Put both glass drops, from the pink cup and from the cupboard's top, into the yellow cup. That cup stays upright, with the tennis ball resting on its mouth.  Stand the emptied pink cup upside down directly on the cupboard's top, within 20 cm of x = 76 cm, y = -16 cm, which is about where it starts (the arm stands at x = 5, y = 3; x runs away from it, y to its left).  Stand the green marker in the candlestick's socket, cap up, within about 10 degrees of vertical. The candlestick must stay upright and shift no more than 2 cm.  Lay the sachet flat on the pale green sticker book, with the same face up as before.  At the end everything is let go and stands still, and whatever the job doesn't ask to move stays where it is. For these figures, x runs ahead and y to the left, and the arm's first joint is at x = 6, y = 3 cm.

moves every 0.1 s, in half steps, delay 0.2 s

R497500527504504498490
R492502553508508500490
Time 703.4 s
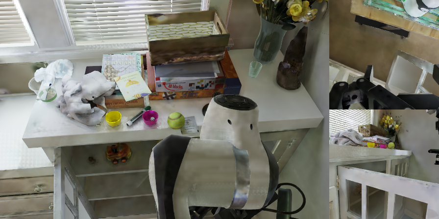C548 R523658302492597476419480445088e522599202

R489502572511510500491
R488502574510512498500
R489500567511512500500
R486500567511510500500
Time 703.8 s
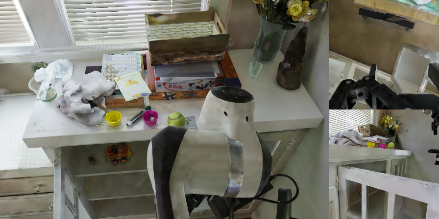C548 R522658313492598483416484449078e521598206

R488502571511510500500
R489502572510512498500
R489502572510512498500
R489500572511512500500
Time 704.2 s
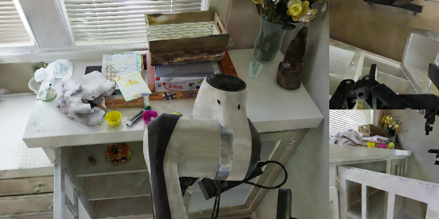C548 R520658327492599492412489455078e519596214

R488498571511510500500
R488502571511510500500
R487502573513512498500
R488502571513512498500
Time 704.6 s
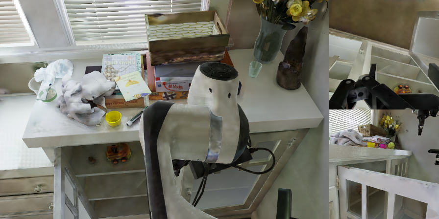C548 R518659342493600500408493461078e516594222

R488500571511510500500
R488500574511512500500
R488500574510512498500
R488502571510510498500
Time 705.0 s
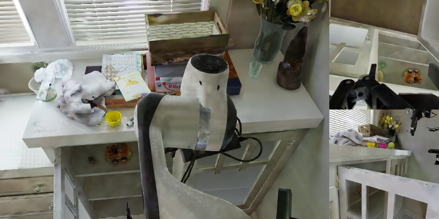C548 R516659357494599510405498469078e514594230

R488500571511510500500
R489500572511512500500
R488502571511512500500
R488502568510510498500
